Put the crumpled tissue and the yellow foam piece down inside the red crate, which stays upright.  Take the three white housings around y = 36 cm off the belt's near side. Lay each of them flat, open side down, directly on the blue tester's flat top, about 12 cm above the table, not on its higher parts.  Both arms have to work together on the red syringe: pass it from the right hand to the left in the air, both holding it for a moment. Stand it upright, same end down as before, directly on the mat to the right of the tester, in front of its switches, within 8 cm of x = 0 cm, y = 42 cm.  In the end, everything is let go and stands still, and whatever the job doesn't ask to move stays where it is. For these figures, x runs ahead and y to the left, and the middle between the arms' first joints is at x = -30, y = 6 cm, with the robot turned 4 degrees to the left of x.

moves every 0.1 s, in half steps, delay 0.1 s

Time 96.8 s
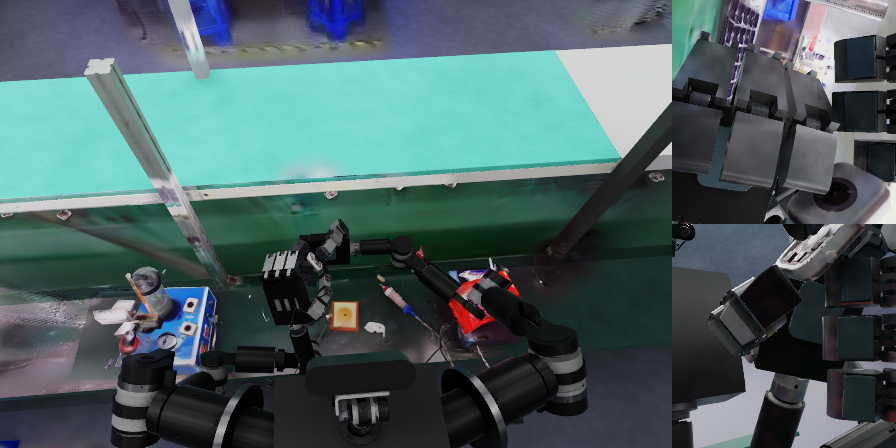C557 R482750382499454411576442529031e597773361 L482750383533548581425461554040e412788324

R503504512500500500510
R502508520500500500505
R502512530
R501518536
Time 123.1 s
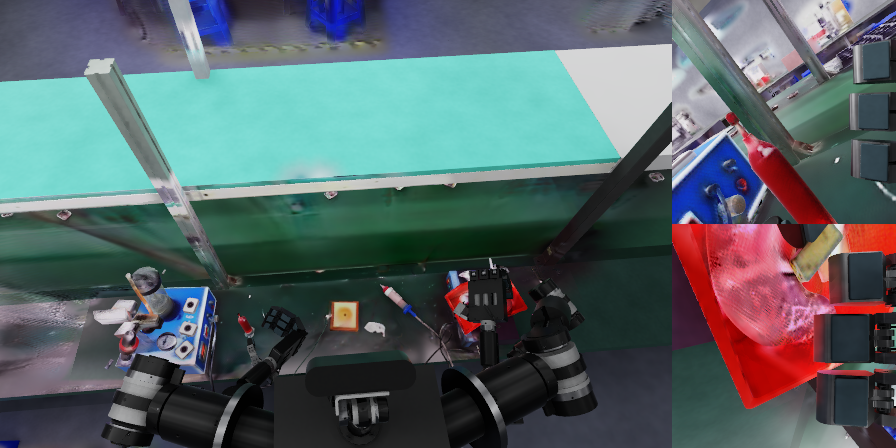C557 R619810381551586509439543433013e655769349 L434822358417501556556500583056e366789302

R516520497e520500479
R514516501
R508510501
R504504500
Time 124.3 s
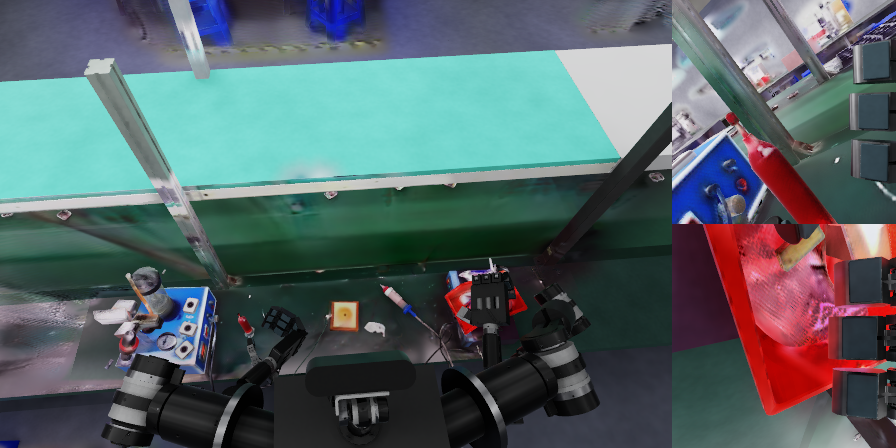C557 R621814380552585506439542433028e658770346 L434822358417501556556500583056e366789302

R488484495
R490488497
R494494498
hold
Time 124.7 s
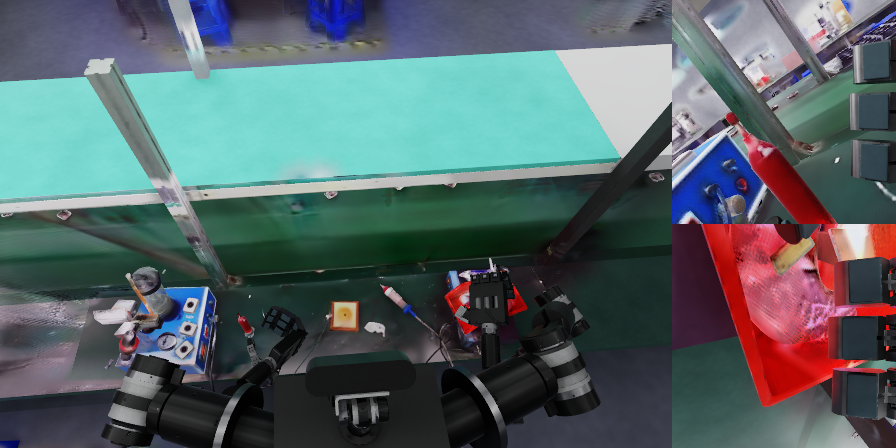C557 R620812379552585506439542432028e658771345 L434822358417501556556500583056e366789302

hold
hold
R486494501506496502500
R472486502512492503500
R450476504522484506500
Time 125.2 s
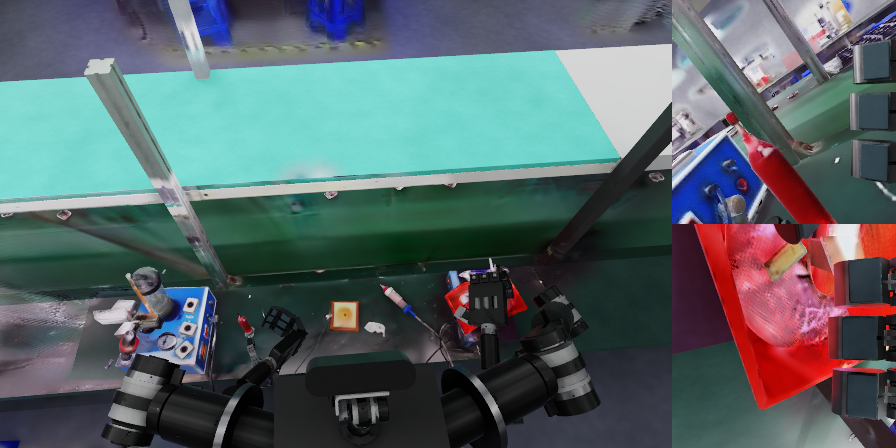C557 R617810379551586511440544433028e656772345 L434822358417501556556500583056e366789302

R431468507529480510500
R423460508531482512500
R421456508531486514500
R417468510523490508500
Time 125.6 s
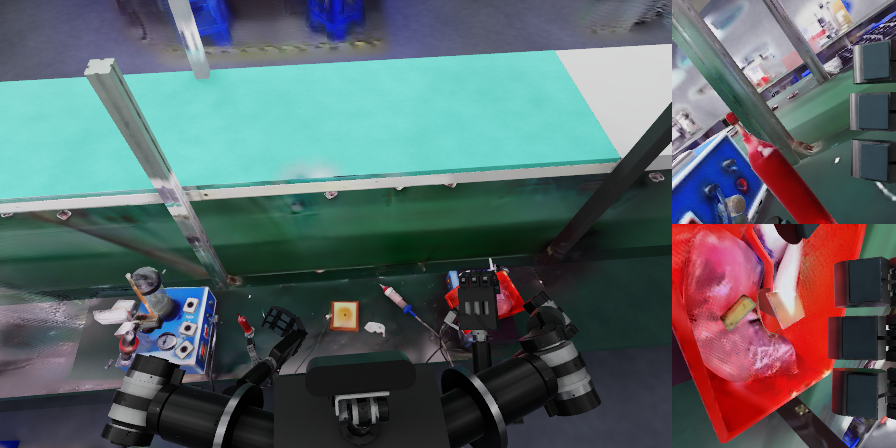C557 R604803381542584533445553436028e651777343 L434822358417501556556500583056e366789302

R413480513514494503500
R403508515502492494507
R397532514495490488507
R395548514487486483506
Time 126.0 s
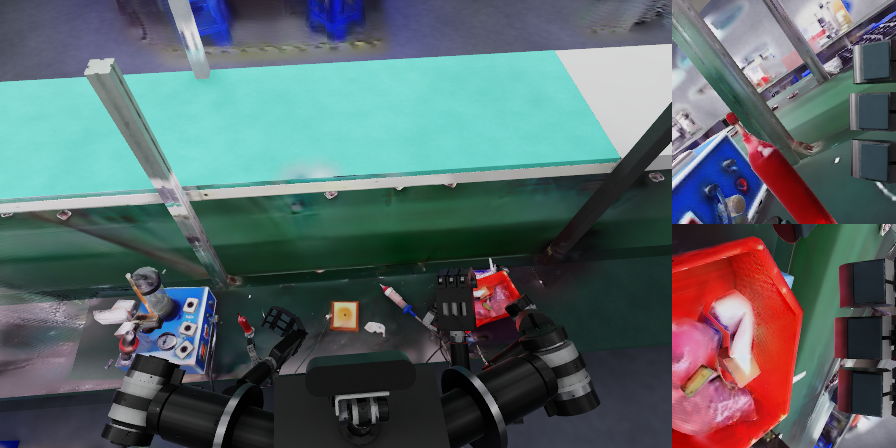C557 R582803384541581542451559435034e638783344 L434822358417501556556500583056e366789302

R392556516483484481506
R395562512477482480507
R397564508473482480508
R400562492465478483500
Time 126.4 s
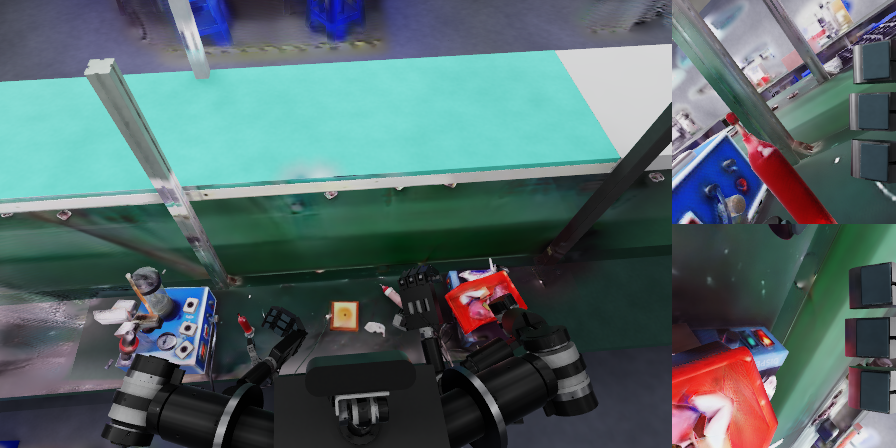C557 R563814386548580536466555423045e627785345 L434822358417501556556500583056e366789302

R399558478457476485500
R403546456453476490500
R404536439452476494500
R411526429456478499500
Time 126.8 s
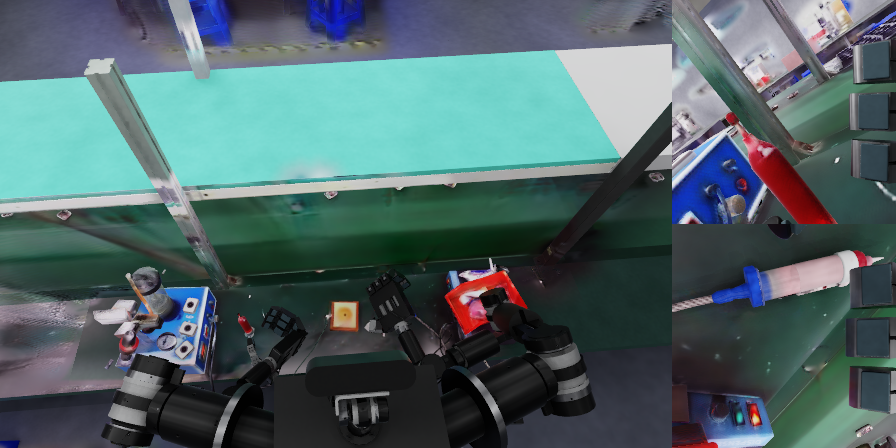C557 R540826379552584516487526404045e617784349 L434822358417501556556500583056e366789302

R417516427458480501500
R440510443470484500500e463490513
R457504459480490500500
R479502480490496501500
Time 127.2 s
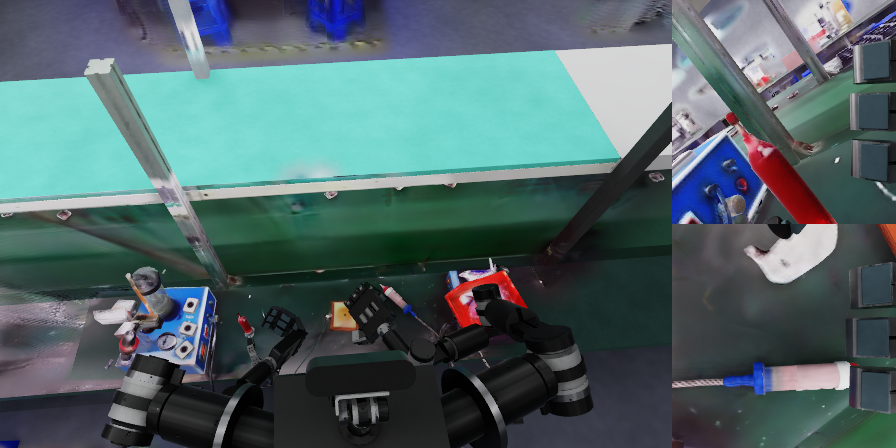C557 R527829366550587502498503400045e610783351 L434822358417501556556500583056e366789302

R492500495
hold
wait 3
R510508505
R519518510
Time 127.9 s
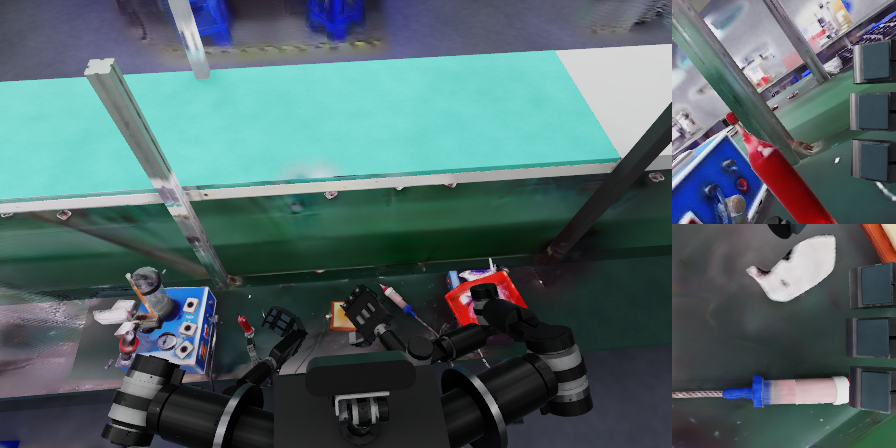C557 R526829366550587501499502400045e610783351 L434822358417501556556500583056e366789302

R531532514
R535542517500502498500
R527542514
R515540509
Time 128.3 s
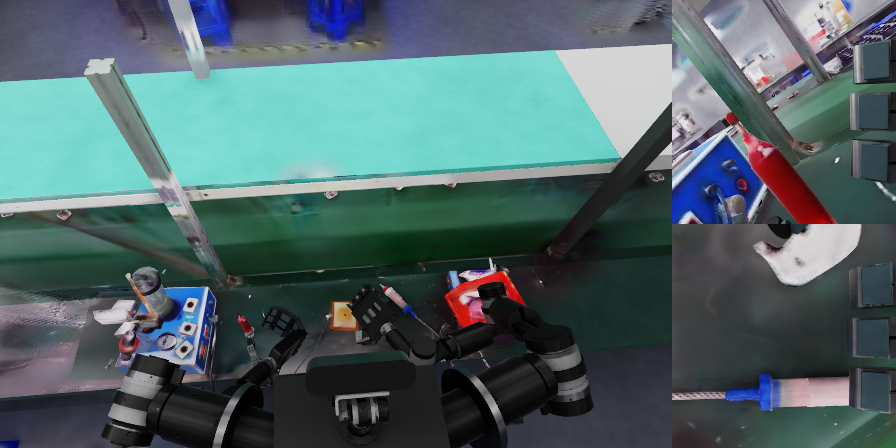C557 R531835369550587500498501400045e615782352 L434822358417501556556500583056e366789302

R506532504
R502524504
R500516504502494500488
R500510504500488500488
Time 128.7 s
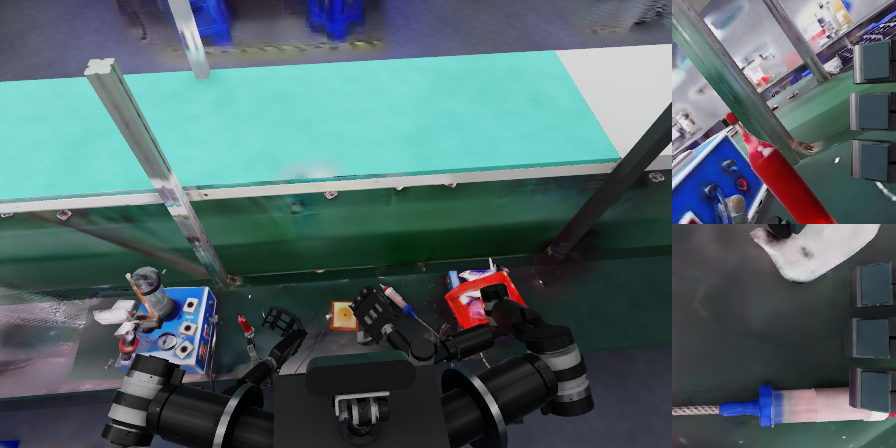C557 R532841370550587502499503400031e619782352 L434822358417501556556500583056e366789302

R500506504500474500500
R500504504500464500500
R504504504500456498500
R506502506500452498500
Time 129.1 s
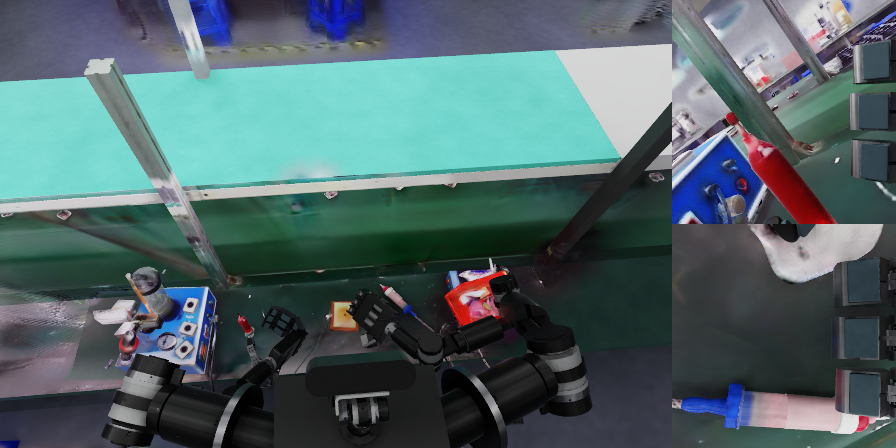C557 R531842371547587514524503403032e627775358 L434822358417501556556500583056e366789302

R506502506500450498500
R509502509502450496500
R507502509502450496500
R509502509502450496500
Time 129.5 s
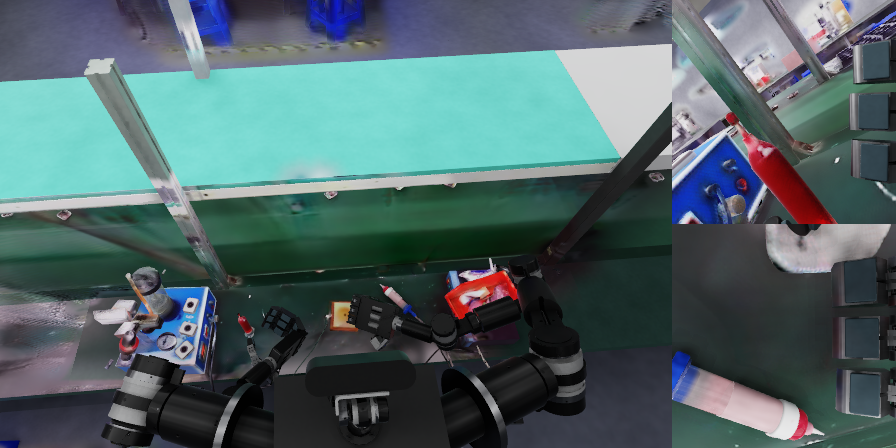C557 R531842371539587531559502419032e637763366 L434822358417501556556500583056e366789302

R509500511504448498500
R507502511504448498500
R509502511504450496500
R507502509506450496500
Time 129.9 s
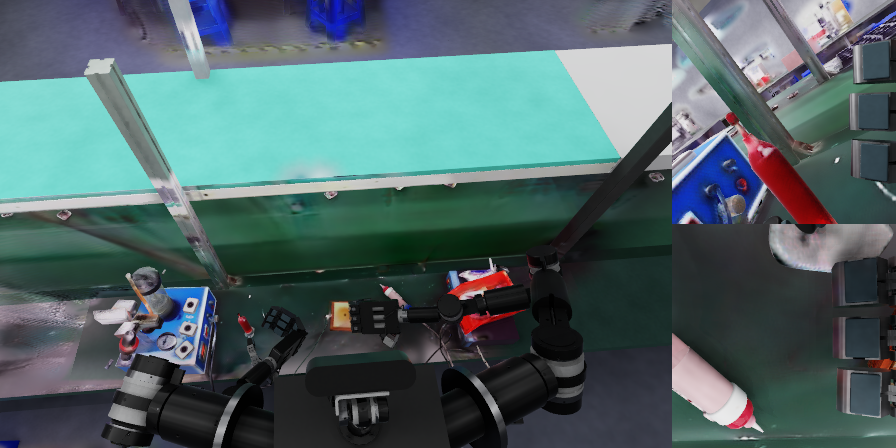C557 R531842372526586544584502446032e643758367 L434822358417501556556500583056e366789302

R506502506506450496500
R504502504504450498500
R500502502504450498500
R498502502504450498500
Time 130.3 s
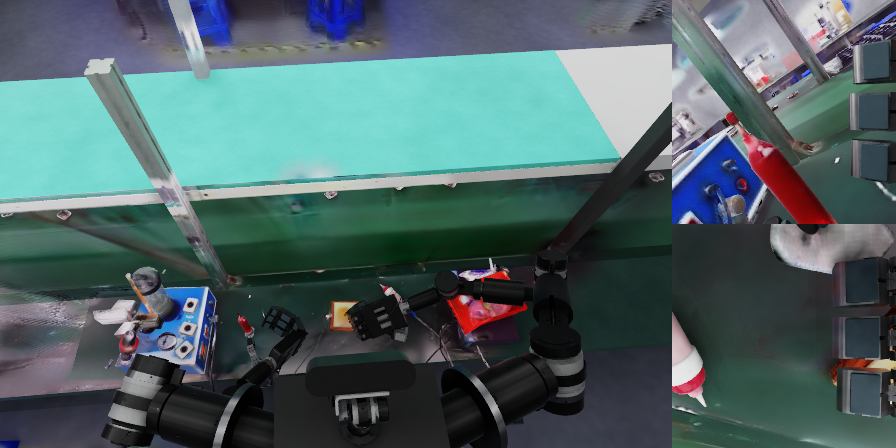C557 R532842372511584554597502476032e643760366 L434822358417501556556500583056e366789302

R498500500504448498500
R498500500504448498500
R498502500506450500500
R498500500506450500500
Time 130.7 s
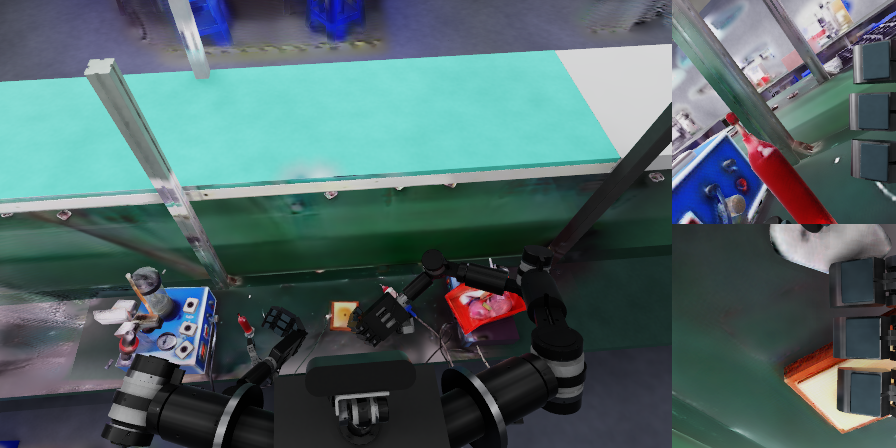C557 R531842372490582557599502515032e630760370 L434822358417501556556500583056e366789302

R500500498504450500500
R500502500504450500500
R500500500504460500500
R498498498504468500500
